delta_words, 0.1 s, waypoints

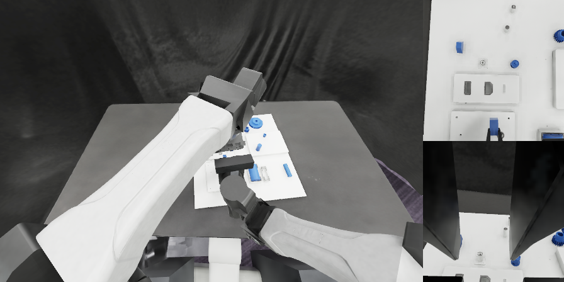R 32 480 224, -14 22 97, 99 -1 14, 9. L 27 391 220, -4 90 44, 99 -3 14, 29. Camera 547, -3 84 54, 100 4 0

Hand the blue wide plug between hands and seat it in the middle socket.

R left 1 up 4 tipaway 1 tipleft 1 close 9 L right 2 down 6 near 1 tipnear 1 ccw 1 tipleft 1 open 1
